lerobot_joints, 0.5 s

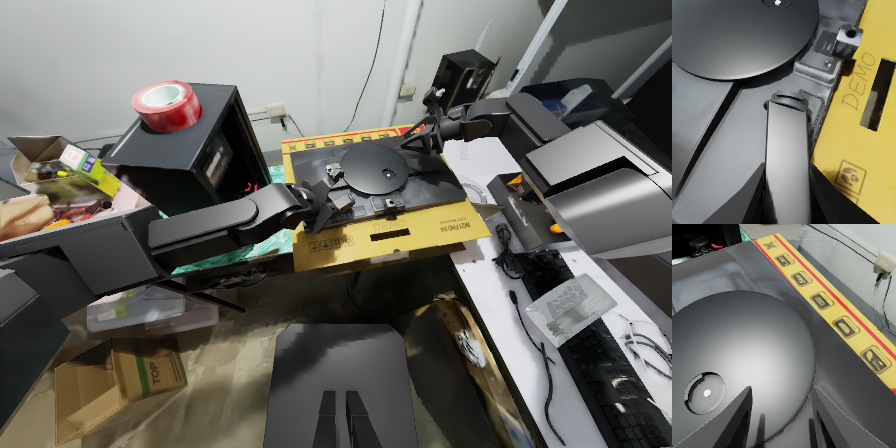R joints -56 26 40 -40 -30 67 19, 707 -168 227, 29 76 -58, 94 -34 2, 41. L joints 40 -36 -75 110 46 17 -44, 505 34 191, 45 -53 -72, -79 -61 -4, 28. Torso joints 12. Base. Camera 218 27 626, 49 0 -87, 1 -100 1
{"right_j1.pos": -55.7, "right_j2.pos": 25.8, "right_j3.pos": 40.4, "right_j4.pos": -39.5, "right_j5.pos": -30.3, "right_j6.pos": 67.3, "right_j7.pos": 18.6, "right_grip.pos": 41, "left_j1.pos": 40.0, "left_j2.pos": -35.9, "left_j3.pos": -74.8, "left_j4.pos": 109.6, "left_j5.pos": 45.7, "left_j6.pos": 16.7, "left_j7.pos": -44.1, "left_grip.pos": 28, "t1.pos": 11.9, "forward.pos": 0.0, "left.pos": 0.0, "turn_left.pos": 0.0}

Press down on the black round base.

{"right_j1.pos": -56.1, "right_j2.pos": 21.5, "right_j3.pos": 45.2, "right_j4.pos": -30.8, "right_j5.pos": -18.4, "right_j6.pos": 65.5, "right_j7.pos": 2.7, "right_grip.pos": 42, "left_j1.pos": 58.8, "left_j2.pos": -39.5, "left_j3.pos": -76.4, "left_j4.pos": 109.1, "left_j5.pos": 52.6, "left_j6.pos": -17.6, "left_j7.pos": -51.4, "left_grip.pos": 0, "t1.pos": 11.9, "forward.pos": 0.0, "left.pos": 0.0, "turn_left.pos": 0.0}
